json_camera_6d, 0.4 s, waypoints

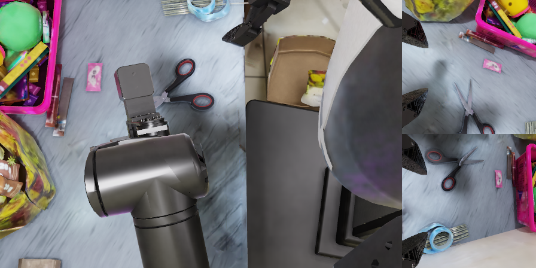R 41 -220 955, -54 22 81, 5 -95 30, 92. L -137 20 890, -32 -6 94, 93 -20 31, 68. Camera 966, 0 -29 -96
{"right": {"position": [0.041, -0.220, 0.955], "rotation": [-0.841, -0.204, -0.501, 0.053, -0.953, 0.298], "gripper": 0.092}, "left": {"position": [-0.137, 0.020, 0.890], "rotation": [-0.174, -0.978, -0.119, 0.930, -0.203, 0.306], "gripper": 0.068}}

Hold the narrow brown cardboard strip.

{"right": {"position": [0.041, -0.220, 0.955], "rotation": [-0.841, -0.204, -0.501, 0.053, -0.953, 0.298], "gripper": 0.092}, "left": {"position": [-0.092, 0.056, 0.894], "rotation": [0.122, -0.974, 0.192, 0.971, 0.157, 0.179], "gripper": 0.068}}
